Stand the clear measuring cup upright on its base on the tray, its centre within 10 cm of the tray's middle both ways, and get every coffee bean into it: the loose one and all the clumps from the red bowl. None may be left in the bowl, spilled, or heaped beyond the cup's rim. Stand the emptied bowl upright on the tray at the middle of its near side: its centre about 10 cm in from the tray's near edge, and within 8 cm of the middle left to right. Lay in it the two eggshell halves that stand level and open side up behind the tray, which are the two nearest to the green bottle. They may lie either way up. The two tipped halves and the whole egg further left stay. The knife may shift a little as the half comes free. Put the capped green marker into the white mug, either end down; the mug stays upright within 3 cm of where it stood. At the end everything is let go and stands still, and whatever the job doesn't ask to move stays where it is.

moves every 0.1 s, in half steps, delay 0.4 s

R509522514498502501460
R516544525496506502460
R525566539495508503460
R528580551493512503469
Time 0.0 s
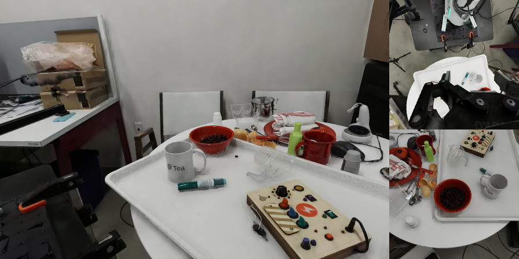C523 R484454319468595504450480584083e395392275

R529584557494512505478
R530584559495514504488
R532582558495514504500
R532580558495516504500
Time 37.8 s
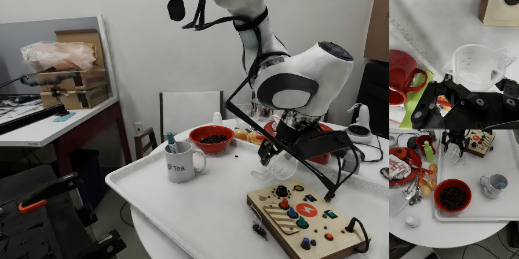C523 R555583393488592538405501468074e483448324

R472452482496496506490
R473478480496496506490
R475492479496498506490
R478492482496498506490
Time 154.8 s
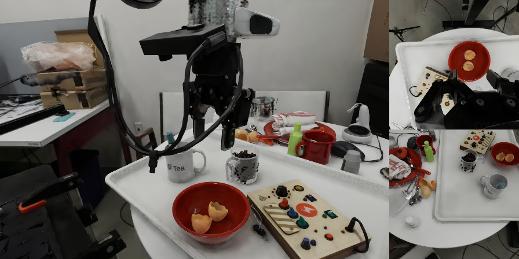C523 R505540338490599491434501575068e435393306

R494492501
R497494499
hold
hold
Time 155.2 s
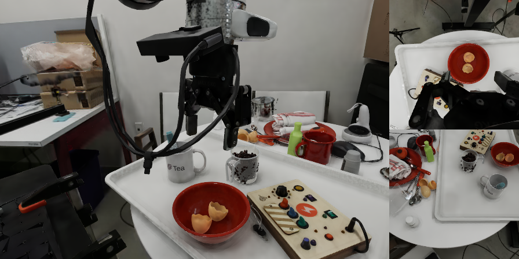C523 R503540338489599490434500575083e435393306

hold
hold
hold
hold
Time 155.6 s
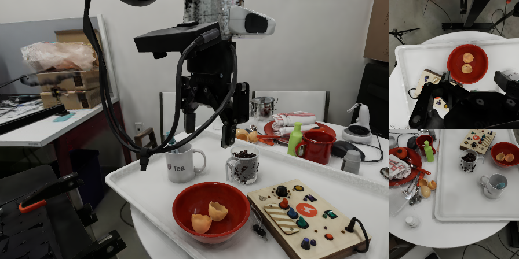C523 R503539338489599490434500575083e434393305

hold
hold
hold
hold
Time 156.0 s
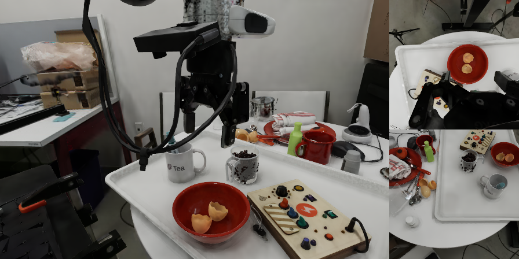C523 R503539338489599490434500575083e434393305

hold
hold
hold
hold
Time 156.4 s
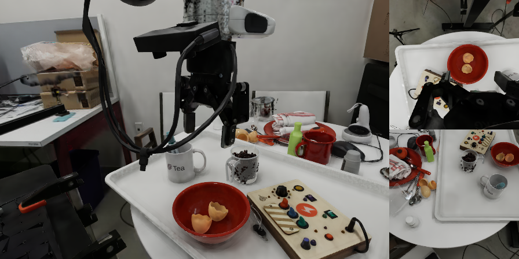C523 R503539338489599490434500575083e434393305

hold
hold
hold
hold
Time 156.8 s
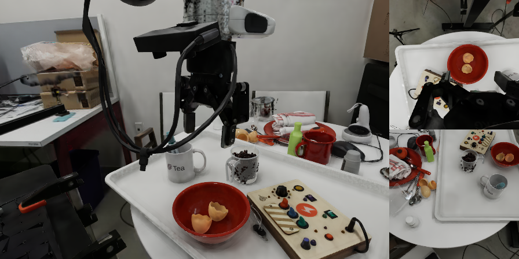C523 R503539338489599490434500575083e434393305

done
